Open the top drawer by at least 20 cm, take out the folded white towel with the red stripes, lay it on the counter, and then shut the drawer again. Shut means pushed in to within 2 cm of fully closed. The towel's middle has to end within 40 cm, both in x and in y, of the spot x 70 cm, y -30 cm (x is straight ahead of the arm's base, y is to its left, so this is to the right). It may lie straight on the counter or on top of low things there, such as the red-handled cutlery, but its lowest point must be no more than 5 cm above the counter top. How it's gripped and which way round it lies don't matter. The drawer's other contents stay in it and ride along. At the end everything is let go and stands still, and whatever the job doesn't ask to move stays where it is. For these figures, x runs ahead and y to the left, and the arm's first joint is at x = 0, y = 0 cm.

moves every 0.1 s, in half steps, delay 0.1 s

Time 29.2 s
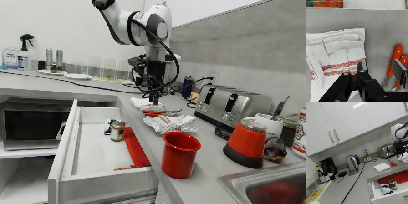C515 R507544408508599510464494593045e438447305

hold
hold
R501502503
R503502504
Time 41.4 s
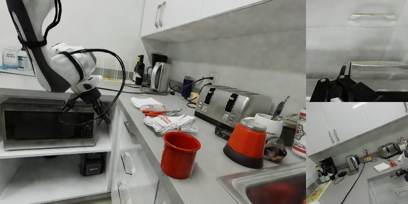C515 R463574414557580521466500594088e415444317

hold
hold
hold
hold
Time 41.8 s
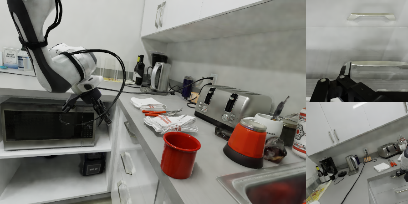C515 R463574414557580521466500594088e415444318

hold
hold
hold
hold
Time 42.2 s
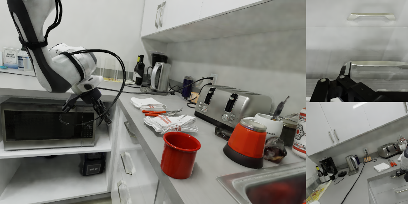C515 R463574414557580521466500594088e415444318

hold
hold
hold
hold
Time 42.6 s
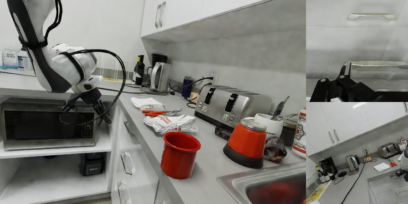C515 R463574414557580521466500594088e415444318

hold
hold
hold
hold
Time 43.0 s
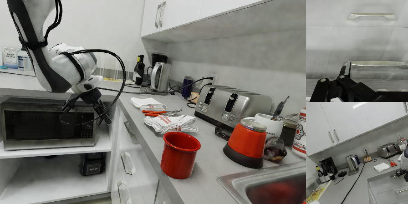C515 R463574414557580521466500594088e415444318

done
